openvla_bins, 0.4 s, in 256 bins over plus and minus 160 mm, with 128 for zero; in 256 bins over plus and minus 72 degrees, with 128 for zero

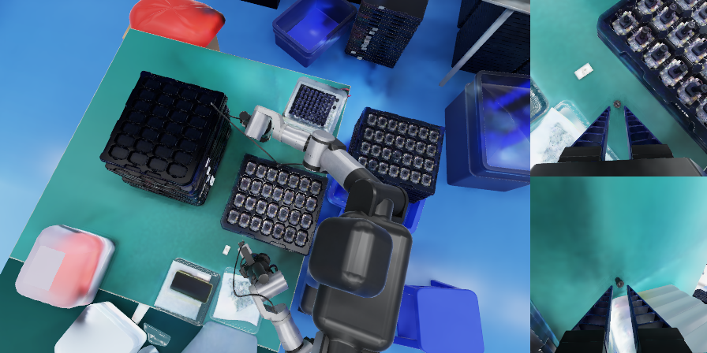R 25 -215 1468, 11 -5 99, 29 -95 -8, 27. L -58 334 1308, -26 -16 95, 85 -51 14, 27. Camera 1381, -1 -28 -96

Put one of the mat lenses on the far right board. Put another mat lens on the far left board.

128 128 135 128 128 128 63 127 127 134 128 128 128 65
